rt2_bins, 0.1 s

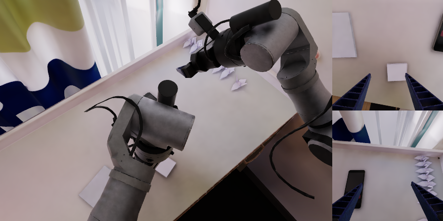R 532 -204 168, 71 8 -70, 12 -99 0, 103. L 382 54 57, 13 3 -99, 26 -97 1, 71. Camera 197 157 713, 39 -31 -87, -62 -78 0

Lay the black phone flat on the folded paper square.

0 128 134 123 127 133 127 0 129 134 131 128 124 126 77
